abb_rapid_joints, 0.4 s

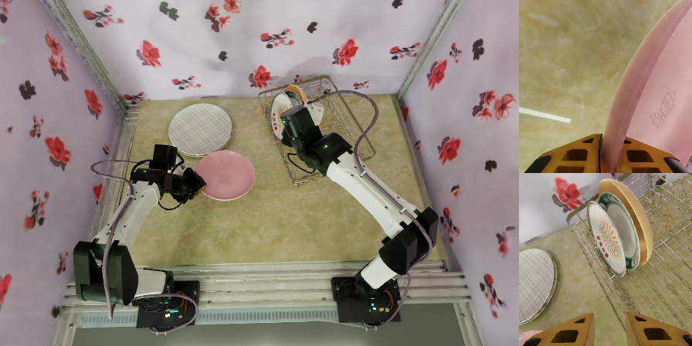R joints 36 94 93 -42 26 45, 403 -99 279, 78 4 -63, -20 -93 -30, 18. L joints -9 80 57 -44 24 -48, 298 196 127, 29 -44 -85, 51 -68 53, 6. Camera -109 6 982, 47 0 -88, -2 -100 -2
T_ROB_R: MoveAbsJ [36.4,93.7,92.5,-42.5,25.7,45.0], vmax, fine, tool0;
T_ROB_R: g_MoveTo 18.4;
T_ROB_L: MoveAbsJ [-8.7,80.3,57.1,-44.5,23.6,-48.0], vmax, fine, tool0;
T_ROB_L: g_MoveTo 6.2;

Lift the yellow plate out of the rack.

T_ROB_R: MoveAbsJ [35.6,99.0,92.9,-35.9,33.7,28.9], vmax, fine, tool0;
T_ROB_R: g_MoveTo 18.7;
T_ROB_L: MoveAbsJ [2.0,77.4,43.5,-37.3,31.4,-34.0], vmax, fine, tool0;
T_ROB_L: g_MoveTo 0.0;
